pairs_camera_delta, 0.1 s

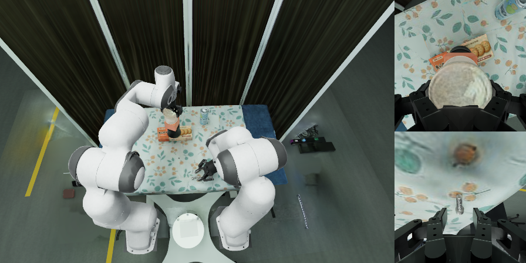R 9 263 1224, -69 53 49, 32 83 -45, 40. L -150 -101 1148, -3 48 88, 95 29 -13, 78. Camera 1238, 2 -48 -88

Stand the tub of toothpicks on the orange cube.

R: position x=-4 y=+5 z=+8 rotation rx=+1.0 ry=+0.3 rz=-0.8 grip=+1 | L: position x=+1 y=+2 z=+8 rotation rx=+0.5 ry=+0.3 rz=+0.0 grip=-40
